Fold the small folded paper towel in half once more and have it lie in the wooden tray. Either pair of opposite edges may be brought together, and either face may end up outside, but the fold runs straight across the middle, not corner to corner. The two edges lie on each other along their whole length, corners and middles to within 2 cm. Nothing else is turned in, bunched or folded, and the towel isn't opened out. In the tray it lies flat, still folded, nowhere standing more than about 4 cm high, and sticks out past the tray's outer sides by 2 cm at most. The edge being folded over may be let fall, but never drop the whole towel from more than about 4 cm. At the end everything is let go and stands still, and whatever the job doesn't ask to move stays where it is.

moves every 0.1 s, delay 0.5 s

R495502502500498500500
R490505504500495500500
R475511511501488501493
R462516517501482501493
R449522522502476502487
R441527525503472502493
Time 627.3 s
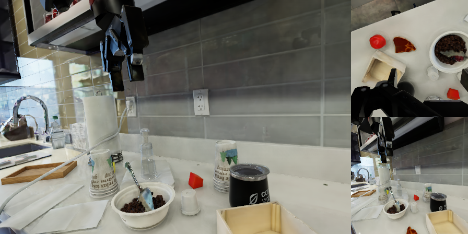C505 R481495334510599494442511581089e387430256

R438531526503470501487
R437534526504469501493
R438536525503468501487
R439538525503469502493
R441541525503469502487
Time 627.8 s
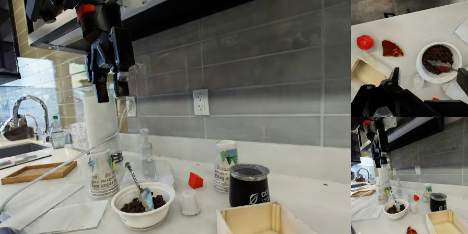C505 R470500339507600494429509570077e388431251

R442543525502470502494
R443548525502471503488
R444552525501471503494
R447558524500473503489
R450563523499474503493
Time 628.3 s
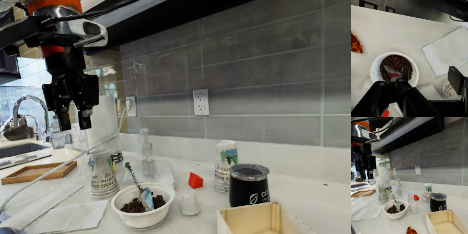C505 R446513348505600498408506539059e393434242

R456569521498477503492
R461573519498480503500
R471569514498486503500
R479564510498490503500
R486548507498494503500
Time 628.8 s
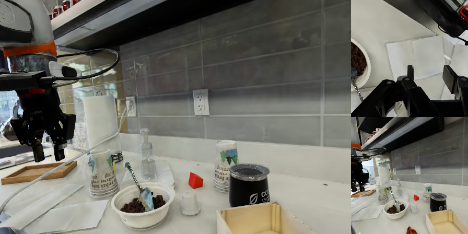C505 R425531357503600501400503505044e403429244

R490536505499496502500
R493520505500497502500
R495509505
R497502505
R498498506
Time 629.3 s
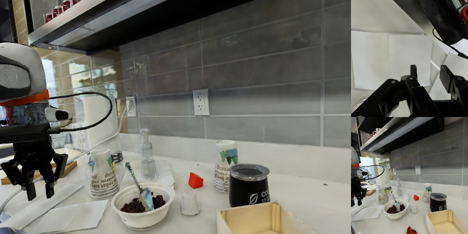C505 R415553362502600501401502486038e410419265

R498498506
R498498505
R499499503
hold
hold
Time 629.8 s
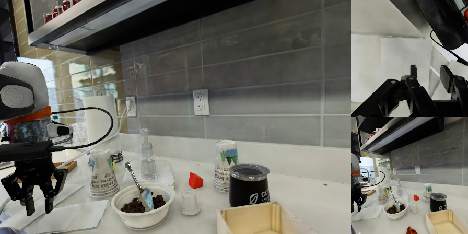C505 R413562362500600499401500484038e413417278

hold
hold
R500503502
R500506504500502500500
R500511506500503500500
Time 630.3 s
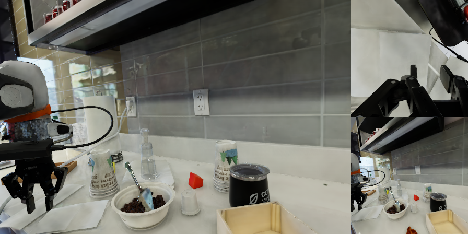C505 R412562363500600500402500482038e413417278

R499516507499504500500
R499516506499504500500
R499515504499504500500
R499512503499503499500
R499510501
R500507501
R501506501
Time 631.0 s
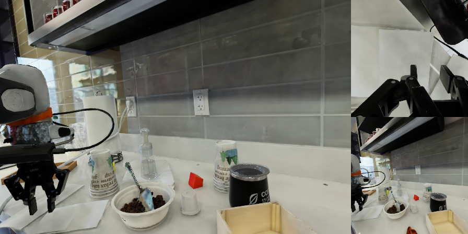C505 R413564364500600501402500483038e413416282

R501504501
R501503500
R501501500500502499461
R501501500500502499461
R501501500500502499464
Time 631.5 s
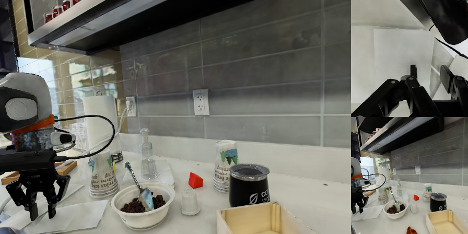C505 R412568365499600500401499484038e414416289

R501501499499502499474
R502501498499502499484
R502502497499502499491
R502501498499501499491
R502501498499501499491
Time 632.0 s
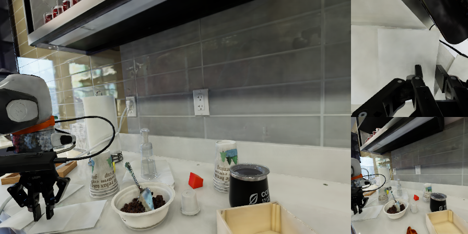C505 R412569366499600501401499484021e414416290

R502500498
R502500499
R501500499
hold
hold
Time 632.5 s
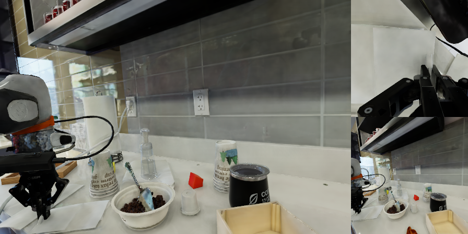C505 R412569366499600501401500485009e414416290

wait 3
R501496499
R501491499
R502479499
R503468501
R503455504502498500491
R501447505503497500491
R499442506503495501491
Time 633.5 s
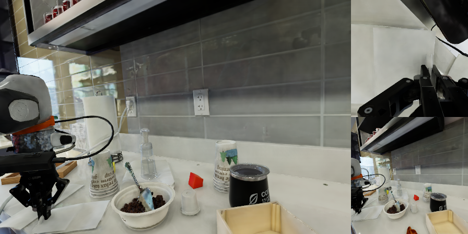C505 R412569366500600500401500486009e414416290

R497441505503495501491
R494442506504494501491
R493443506504493501491
R491445507503491502491
R490446508503490502491
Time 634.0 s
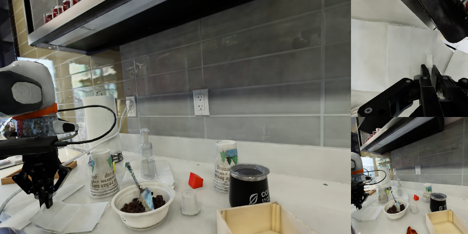C505 R415559366501600497401501487009e412417279

R489446511502489502491
R487447513502488502491
R482443518502485502491
R478439523502482502491
R470437531501476502491
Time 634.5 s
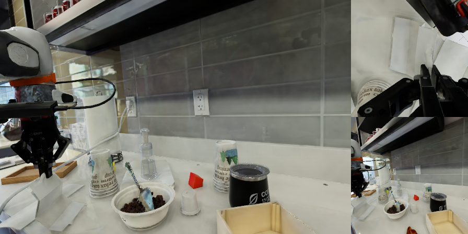C505 R415540368501600498401501484009e409420264

R465437537501472502491
R458446544500468502491
R453456549499465503491
R449470552498464503491
R446480554498463503491
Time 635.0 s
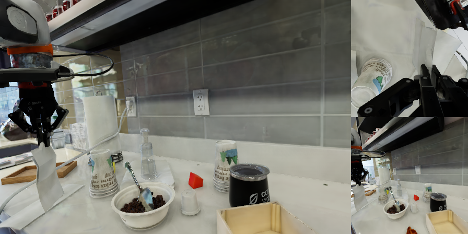C505 R413521373502600499404502472009e410421259

R444489555497462502491
R442494555497461502491
R440497556498461502491
R439499556498462503491
R438501556498462503491
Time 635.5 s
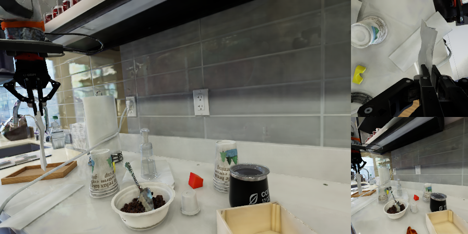C505 R401503388502600502420503440009e413418269

R438503557498463503491
R438506556498464503491
R439508555498466503491
R442510552498469503491
R444512549498471503491
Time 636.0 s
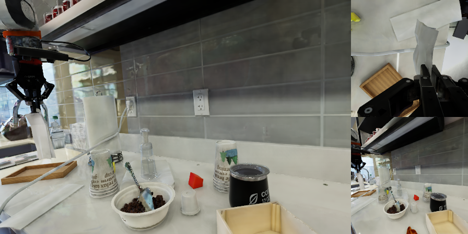C505 R387501404503600501449502414009e415416289

R448514545498475503491
R450516542499478503491
R455517536499482503491
R458518531499485503491
R463516525499488503491
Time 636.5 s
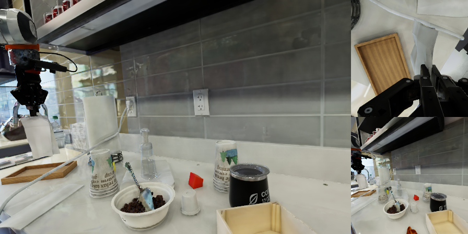C505 R372505423503600501486501401009e415421313

R467513520499490504491
R471509514499492503491
R474505509500493503491
R476500505500493503491
R477497502500494503491
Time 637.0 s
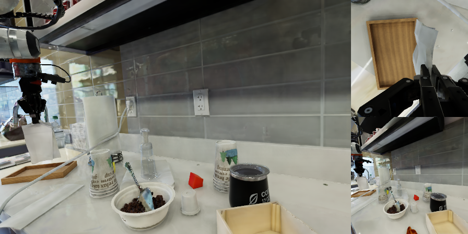C505 R362513438503600500507500400009e413431331

R478495500500494503491
R479495499500494502491
R479495498500494502491
R478496498500494502491
R481497498500495502491
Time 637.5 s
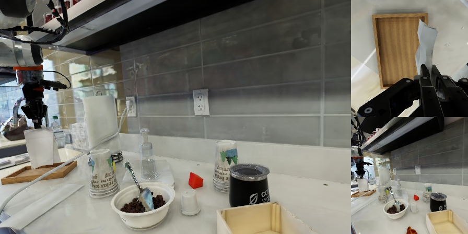C505 R358518444502600500510499401009e412437338

R487498498500497502491
R495499499
hold
hold
hold
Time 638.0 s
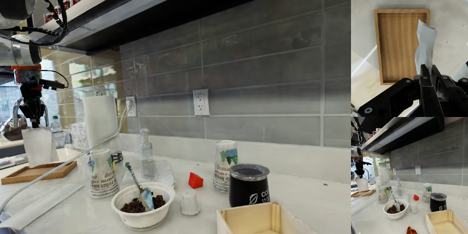C505 R356518444502600500513500401009e411438338

hold
hold
hold
hold
hold
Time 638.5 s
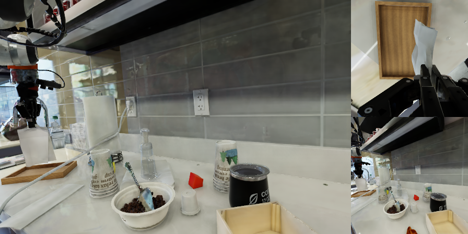C505 R353517443500600500516500401009e410438339

hold
hold
hold
hold
hold
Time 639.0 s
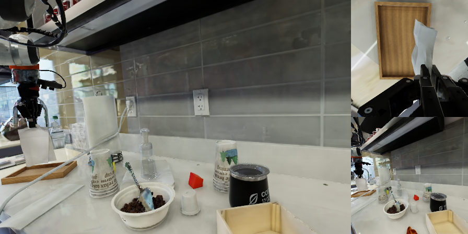C505 R353517444500600500515500401009e410438339

hold
hold
hold
hold
hold
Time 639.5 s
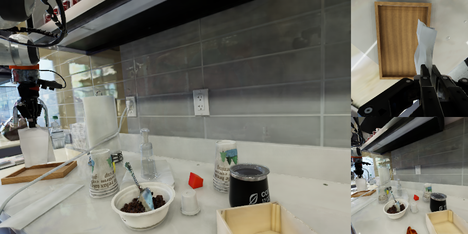C505 R353517444500600500515500401009e410438339

hold
hold
hold
hold
hold
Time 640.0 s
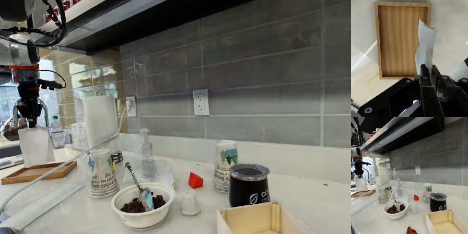C505 R353517444500600500515500401009e410438339

hold
hold
hold
hold
hold
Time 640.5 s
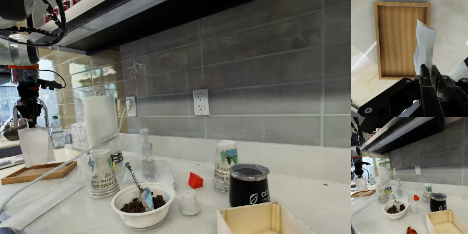C505 R353517443500600500515500401009e410438339

hold
hold
hold
hold
hold
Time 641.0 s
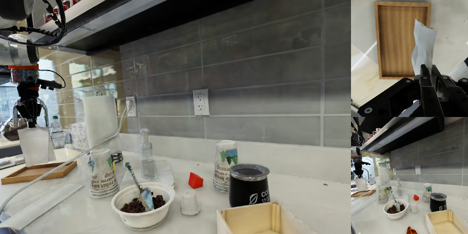C505 R353517443500600500515500401009e410438338

hold
hold
hold
hold
hold
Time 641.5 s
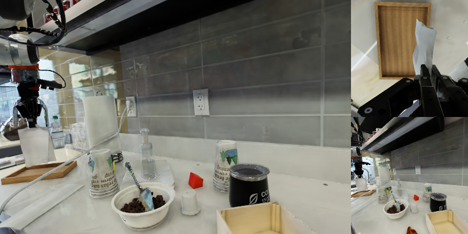C505 R353517443500600500515500401009e410438338

hold
hold
hold
hold
hold
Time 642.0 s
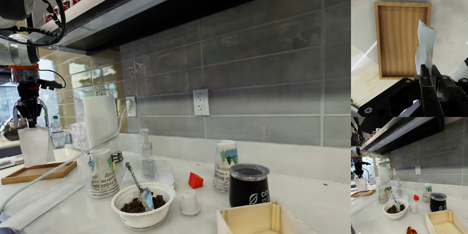C505 R353517443500600500515500401009e410438338

hold
hold
hold
hold
hold
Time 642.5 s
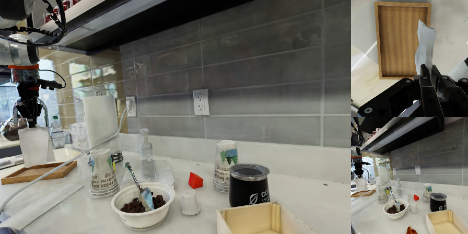C505 R353517443500600500515500401009e410438338

hold
hold
hold
hold
hold
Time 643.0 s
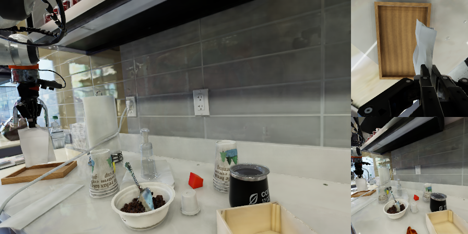C505 R353517443500600500515500401009e410438338

hold
hold
hold
hold
hold
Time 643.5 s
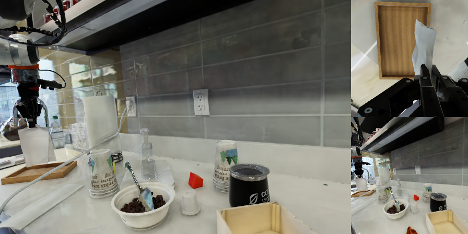C505 R353517443500600500515500401009e410438339

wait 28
R498505502
R497509503
R495519507
R492528510500501500491
R491534516
R490536522500502500491
R491533529
R493528535
R493528540
R493530542
R494534538
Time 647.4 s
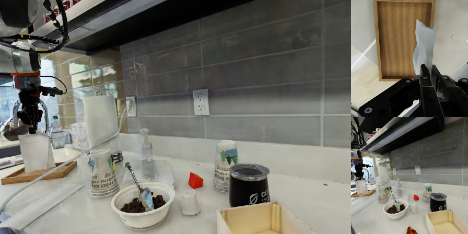C505 R352523445498600499515499401009e410440341

R495537534
R497538524500499497491
R498537517500499497491
R500533506500498497491
R501529500501498497491
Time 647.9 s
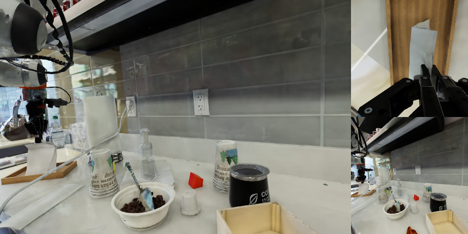C505 R349536455497600499513500401009e407452350

R503523491500498497491
R506519482498499497491
R509514470494499496491
R511508461490499496491
R512504457488500496491
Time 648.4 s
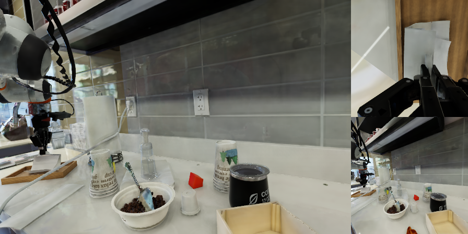C505 R348550460497600498512498401009e404463356

R513501454486500496491
R512503458487500496491
R510506462487500497491
R508506470490500498491
R506505477491500498491
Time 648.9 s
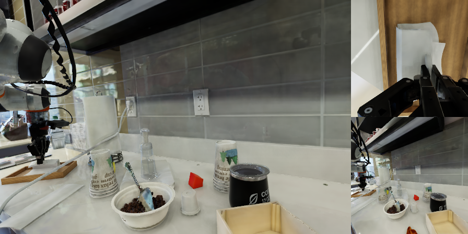C505 R347559455498600493514494401009e404464356

R505501484494500499491
R504499489495500499491
R503498492496500499491
R503497493497500499491
R502497493
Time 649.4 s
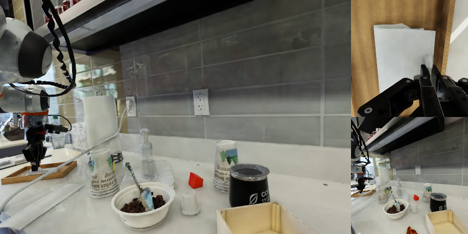C505 R350563442501598479514479403009e405462356

R502497494
R502497495
R501497497
R501498499
R500498500
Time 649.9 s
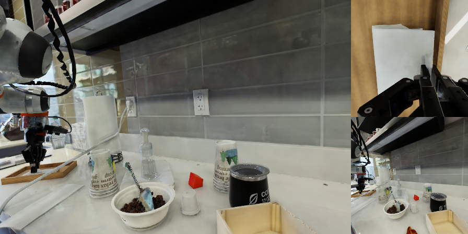C505 R351564440502597477514477404009e405462356

hold
hold
hold
hold
hold
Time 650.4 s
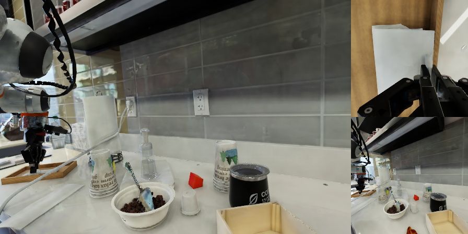C505 R351563439503597475514475404009e405462356

hold
hold
hold
R500500500500500500518
R500500500500500500518
R500500500500500500518
R500500500500500500509
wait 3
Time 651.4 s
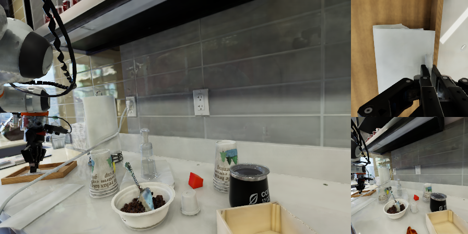C505 R351563439503597475513475404013e405462356

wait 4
R500497501
R500495501502500500500
R500487503504500501515
R500480505507500501515
R499470507510500502532
R500464508513500502522
R501461508515500502535
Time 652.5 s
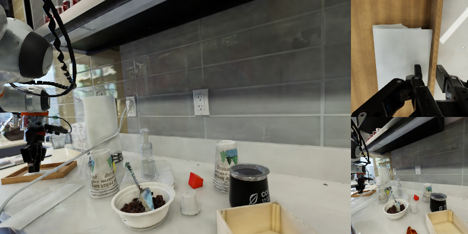C505 R351563439503597475513475404027e405462356

R503462507515500502528
R504469504513500501527
R505477502511499501517
R505487501508499500510
R504495500507499500500
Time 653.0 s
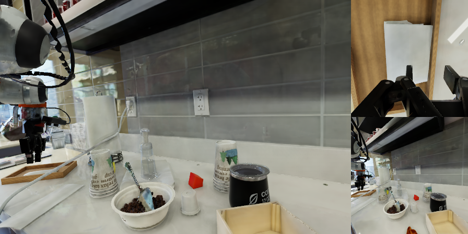C505 R350553443501599483513483402054e406456353

R503501500505499500500
R503504500504499500500
R503504501504500500500
R503504502503500500500
R503503502503499500500
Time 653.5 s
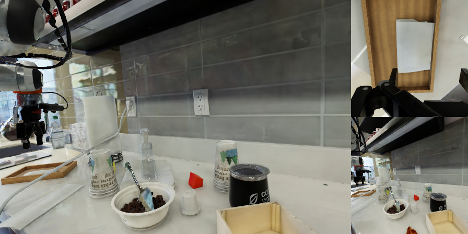C505 R350540445499600495513495401087e408446346

R502503501
R502502501
R501500500
hold
hold
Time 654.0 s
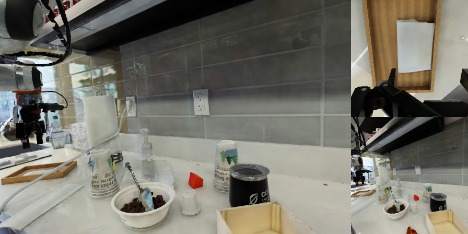C505 R350540444499600497513497401088e409445345

hold
hold
hold
hold
hold
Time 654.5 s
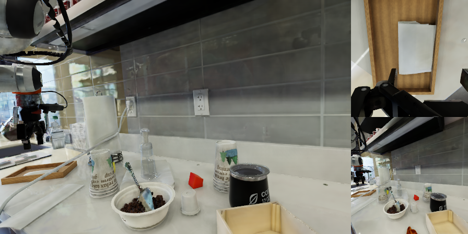C505 R351541445499600499514499401088e410444345

hold
hold
hold
hold
hold
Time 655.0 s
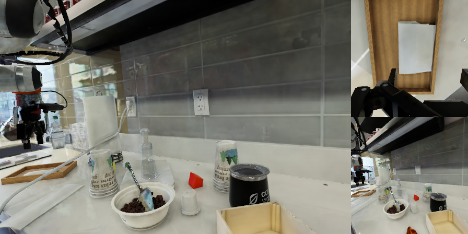C505 R351540445499600499514499401088e410444345

hold
hold
hold
hold
